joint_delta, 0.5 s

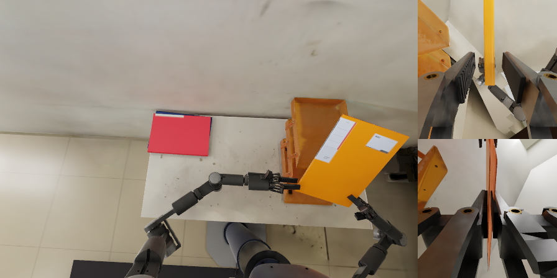R joints -113 90 142 -90 124 115 135, 298 -351 278, 50 79 35, -68 10 73, 4. L joints -97 -83 145 -86 63 -40 -121, 341 -124 285, -4 -99 12, -67 12 73, 34. Camera 265 226 1119, 29 2 -96, 4 -100 0

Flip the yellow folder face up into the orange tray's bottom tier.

R500500500500500500500496 L503528474472505478476526
